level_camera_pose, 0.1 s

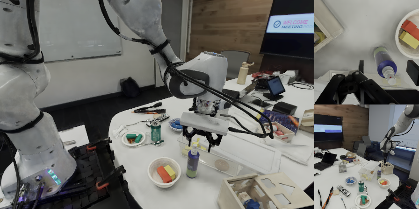R 155 417 446, -1 100 -2, -90 0 43, 69. Camera 652, -1 46 89, 100 2 0
R539604361499600498410500543069

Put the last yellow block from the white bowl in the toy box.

R521615370499600500434500575068
